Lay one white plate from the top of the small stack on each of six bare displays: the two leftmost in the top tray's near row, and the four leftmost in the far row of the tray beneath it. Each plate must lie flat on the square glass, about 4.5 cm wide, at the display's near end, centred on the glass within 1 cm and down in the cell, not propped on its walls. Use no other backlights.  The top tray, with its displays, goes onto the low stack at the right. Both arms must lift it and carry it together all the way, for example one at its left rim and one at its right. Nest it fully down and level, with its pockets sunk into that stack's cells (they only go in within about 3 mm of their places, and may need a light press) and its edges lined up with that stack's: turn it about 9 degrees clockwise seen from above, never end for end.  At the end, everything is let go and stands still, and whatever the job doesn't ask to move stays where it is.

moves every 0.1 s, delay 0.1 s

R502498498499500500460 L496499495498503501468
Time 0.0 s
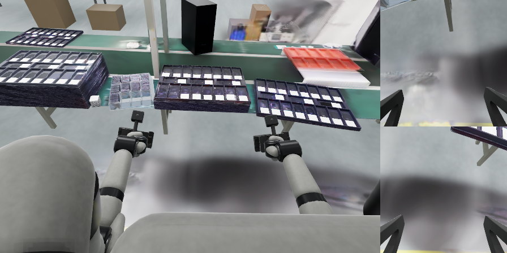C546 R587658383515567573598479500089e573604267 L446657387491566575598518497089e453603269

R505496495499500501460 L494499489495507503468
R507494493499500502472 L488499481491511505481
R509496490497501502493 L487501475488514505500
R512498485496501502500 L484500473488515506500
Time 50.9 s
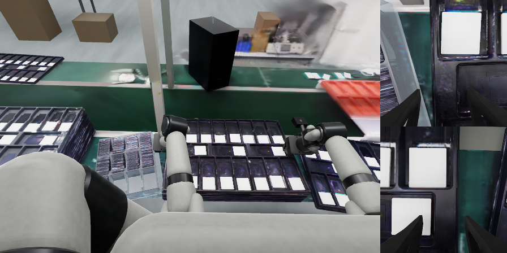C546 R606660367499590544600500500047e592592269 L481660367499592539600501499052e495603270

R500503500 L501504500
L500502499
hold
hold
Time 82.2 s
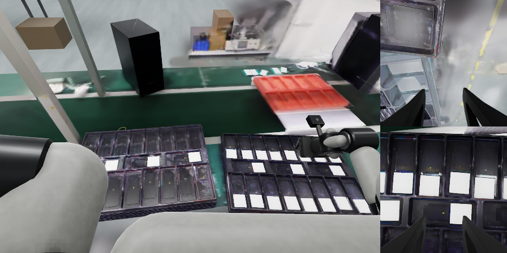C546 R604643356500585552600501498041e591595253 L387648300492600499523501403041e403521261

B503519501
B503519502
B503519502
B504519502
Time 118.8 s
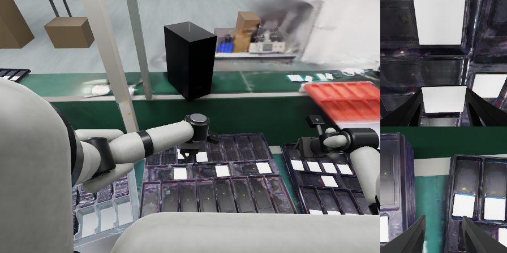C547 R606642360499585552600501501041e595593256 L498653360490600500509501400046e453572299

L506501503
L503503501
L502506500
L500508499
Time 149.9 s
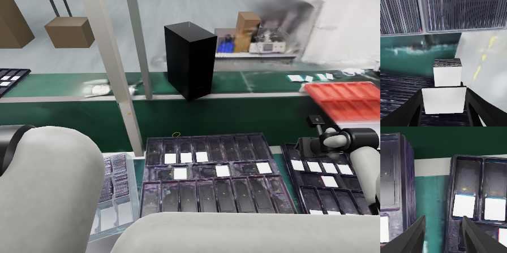C547 R606642360499585552600501501041e595593256 L383653299490600500527502404047e406530257

L536496518499502499500
L532496520
L533497523500502499500
L521498515
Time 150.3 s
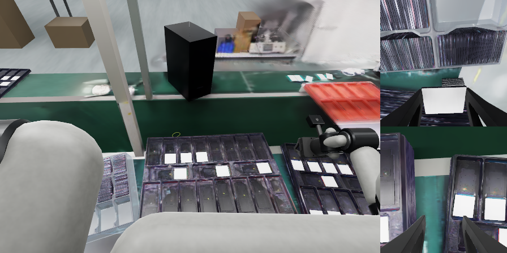C547 R606642360499585552600501501041e595593256 L395653304491600498525500403047e406530257

L521497517
L525497519500501501500
L535497525
L525498518
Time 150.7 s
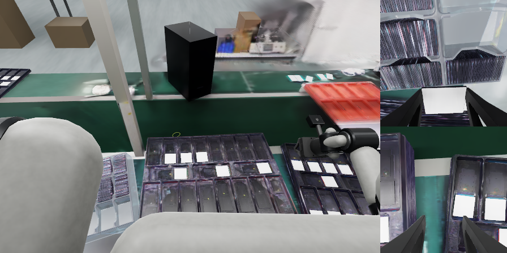C547 R606642360499585552600501501041e595593256 L404653310490600498524500403047e406533258

L522498516500502499500
L524496519
L534496526501502500500
L526497518
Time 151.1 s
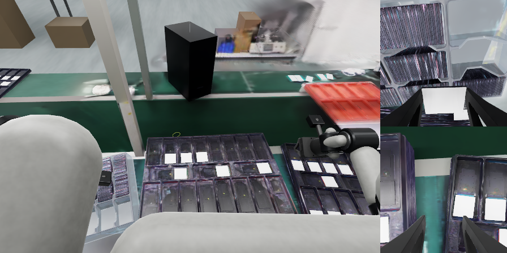C547 R606642360499585552600501501041e595593256 L414653316490599498522500403047e406538259

L523497516
L525496519500501500500
L534496524
L526496517
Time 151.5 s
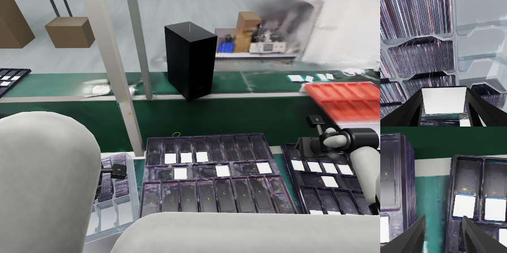C547 R606642360499585552600501501041e595593256 L423653322490600498521500402047e407544262

L523496517501501500500
L525497518500502501500
L536497523
L525498514
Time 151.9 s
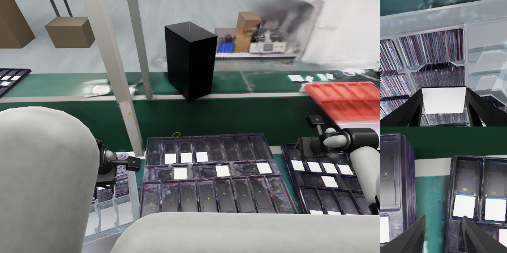C547 R606642360499585552600501501041e595593256 L433652329490599499518501402047e409551265

L522497515
L524497517499501501500
L535497523
L526496517
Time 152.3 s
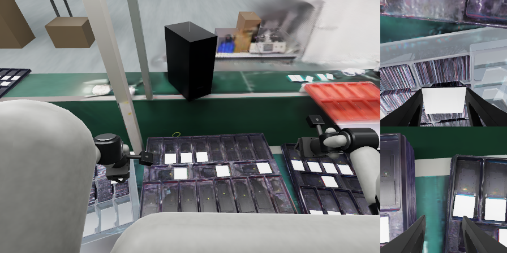C547 R606642360499585552600501501041e595593256 L443652335490599499517500402047e413557270

L521496518501502499500
L521498520
L531498525500503500500
L525496518
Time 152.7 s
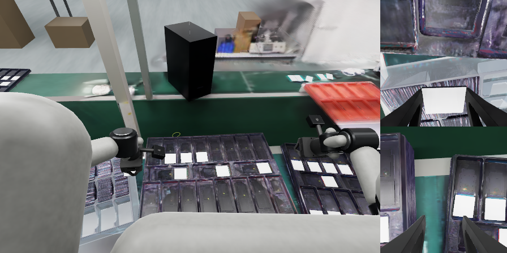C547 R606642360499585552600501501041e595593256 L452652342490599499515501401047e418562276

L520496519500502499500
L518498522499502500500
L523498526500503500500
L524496520500504499500
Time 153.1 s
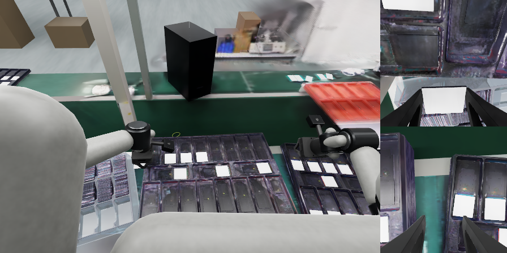C547 R606642360499585552600501501041e595593256 L459652350490599499513500401047e424566282

L518499516500503499500
L512502512
L510503510500501500500
L512500510
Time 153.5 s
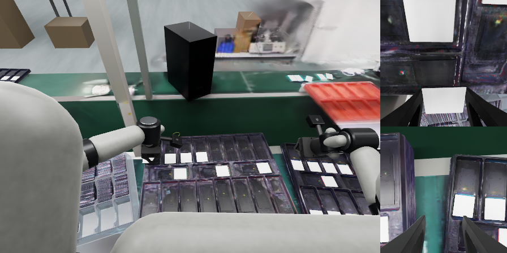C547 R606642360499585552600501501041e595593256 L465653355490600499510500400047e430568287

L509499509500502500500
L505498507
L503500505
L502503502
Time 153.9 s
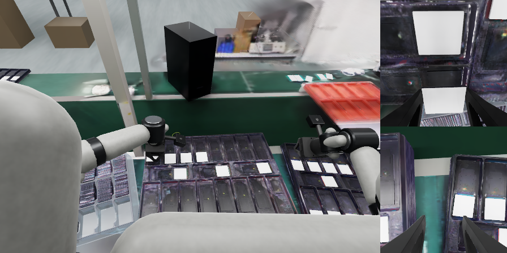C547 R606642360499585552600501501041e595593256 L467654358490600500508500400047e432569289

L501505502
L501505502
L501502502
L502499502
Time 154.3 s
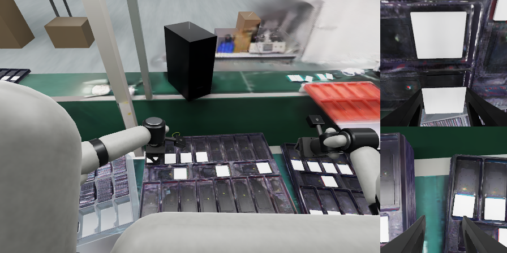C547 R606642360499585552600501501041e595593256 L467657358490599499508500400047e433570289

L502498503
L502497503
L501498503
L500498502
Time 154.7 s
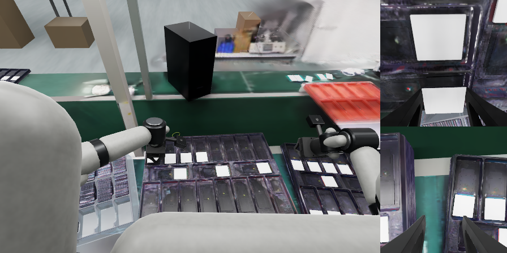C547 R606642360499585552600501501041e595593256 L467657358490600499508500400047e434571289

L501498502
hold
hold
hold
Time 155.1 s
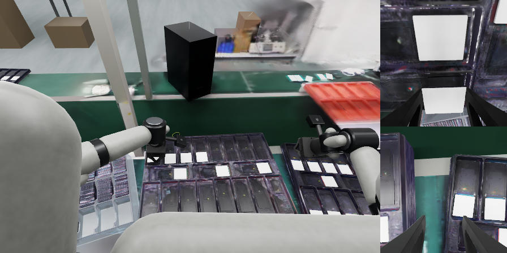C547 R606642360499585552600501501041e595593256 L468657358490600499508500400047e434571289

hold
L500503500
L501506501
L501505501
L501506499
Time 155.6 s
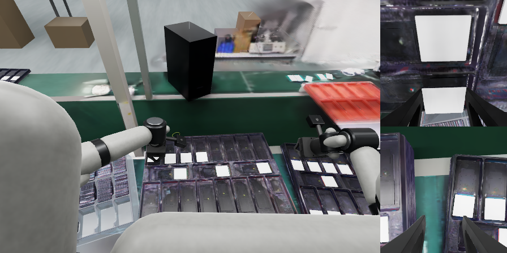C547 R606642360499585552600501501041e595593256 L468657359490600500508501400047e435571289

L500507499
L500508498
L501507498
L501506499
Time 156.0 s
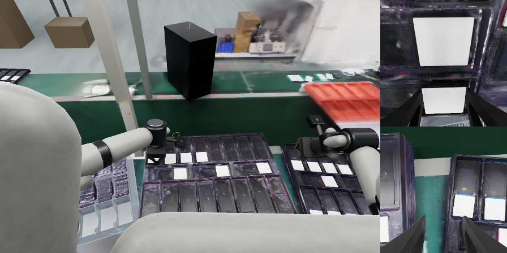C547 R606642360499585552600501501041e595593256 L468659359490599500508501400047e435572289

L500504499
L500502499
hold
hold
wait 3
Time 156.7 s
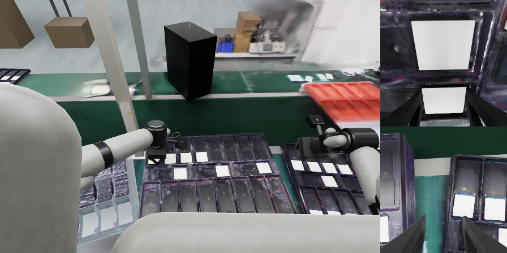C547 R606642360499585552600501501041e595593256 L468660359490600500508500400047e436573289

hold
hold
L500500500500500499514
L500500499500500499505
hold
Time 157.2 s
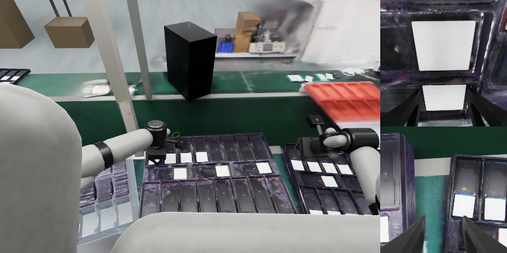C547 R606642360499585552600501501041e595593256 L468661359491600500508501400055e436573289

hold
hold
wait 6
L500492500
L500484500
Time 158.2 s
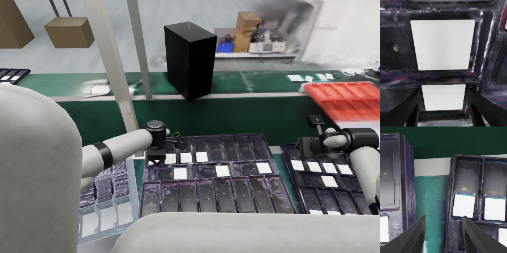C547 R606642360499585552600501501041e595593256 L468660359491600500508501400052e435572289

L498471498
L497461495
L493460484
L489464472
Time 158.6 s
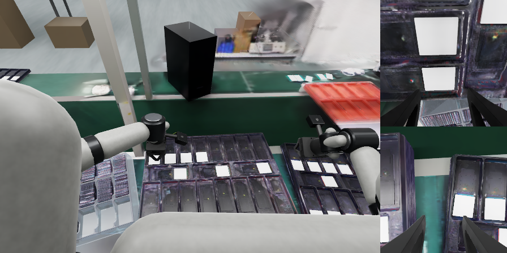C547 R606642360499585552600501501041e595593256 L469649357492600501507501400052e430567288

L487477467
L487487471
L491491478
L494493482
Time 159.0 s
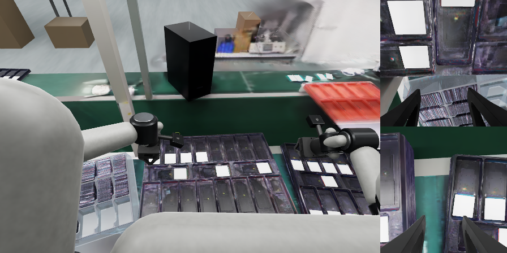C547 R606642360499585552600501501041e595593256 L466640345491600500507501400052e421559282

L496497489
L496498490
L497497490
L497497490
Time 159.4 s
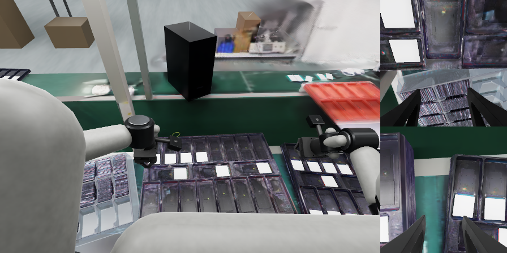C547 R606642360499585552600501501041e595593256 L464638341491600500507501400052e419557280

L497498492
L498498492
L498498491
L498498491
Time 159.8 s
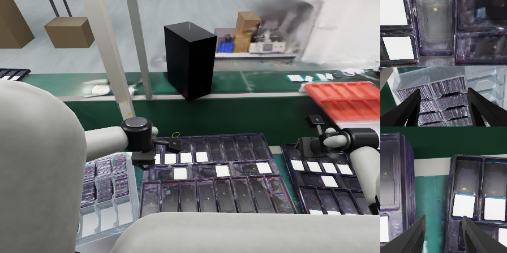C547 R606642360499585552600501501041e595593256 L464637338491600500507501400052e417555278

L498499494
L499500497
hold
hold
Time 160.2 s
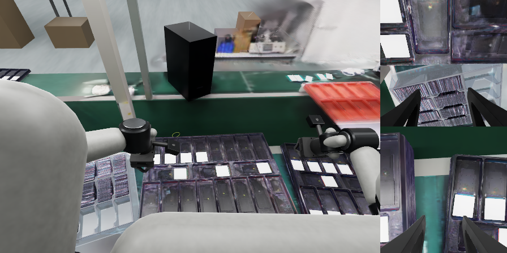C547 R606642360499585552600501501041e595593256 L463636336491600500507501400052e416554277

hold
hold
hold
hold
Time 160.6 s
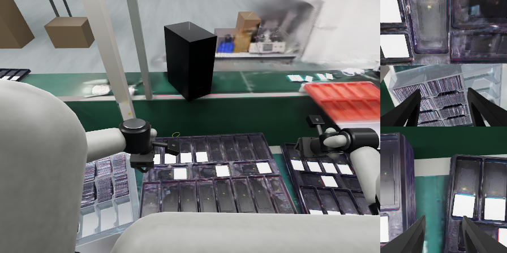C547 R606642360499585552600501501041e595593256 L463636336491600500507501400052e416554277

hold
hold
hold
hold
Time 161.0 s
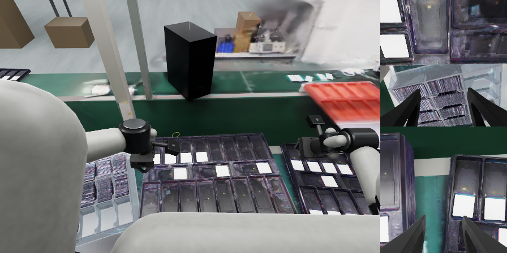C547 R606642360499585552600501501041e595593256 L463636336491600500507501400052e416554277

hold
hold
hold
hold
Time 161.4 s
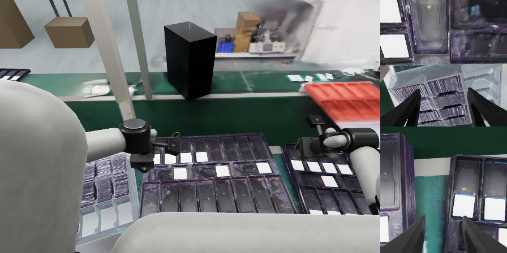C547 R606642360499585552600501501041e595593256 L463636336491600500507501400052e416554277

done
